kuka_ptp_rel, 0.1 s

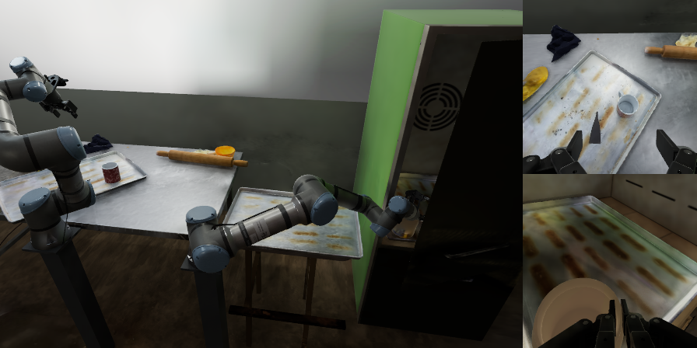R joints -153 -166 -44 -10 105 -21, 409 -1282 3, 57 -54 -62, -61 -78 12, 10. L joints -45 -53 -110 -85 70 40, 377 409 433, 48 1 -88, 1 -100 0, 88. Camera -880 -711 965, 85 13 -52, 15 -99 0

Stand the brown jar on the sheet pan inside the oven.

R: PTP_REL {A1 0.01, A2 -0.04, A3 0.05, A4 -0.01, A5 -0.01, A6 0.01}
R: GRIP(0.0)
L: GRIP(87.6)
